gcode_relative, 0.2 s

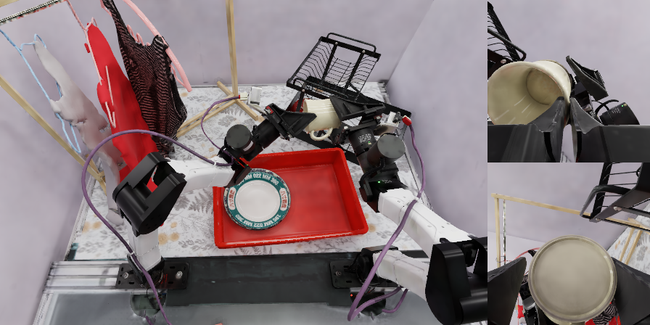R 369 -204 292, 97 22 13, 16 -12 -98, 91. L 335 -131 313, 53 -77 37, -63 -6 78, 6. Camera -128 22 850, 52 2 -86, 0 -100 -3

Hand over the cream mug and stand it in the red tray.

T1 G91 G1 X-5.3 Y-8.5 Z-1.4 A0.0 B0.2 C-0.2 S91.3
T2 G91 G1 X0.9 Y0.5 Z-0.6 A-0.1 B0.1 C0.3 S0.0
